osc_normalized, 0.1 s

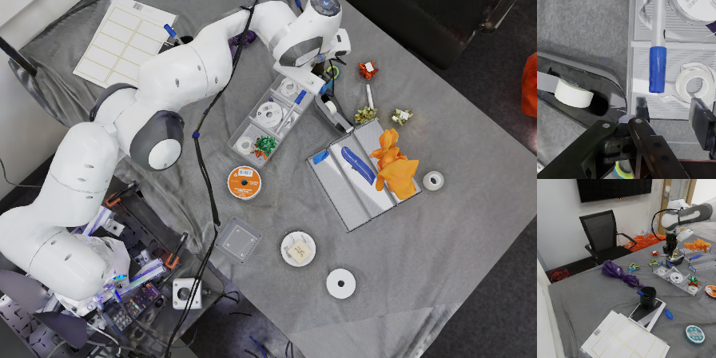R 753 -50 135, -8 -2 -100, -14 99 0, 39. Camera 264 -367 1351, 17 16 -97, 70 -72 0

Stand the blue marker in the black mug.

[-0.021, -0.008, -0.079, 0.000, 0.000, 0.000, 0.14]
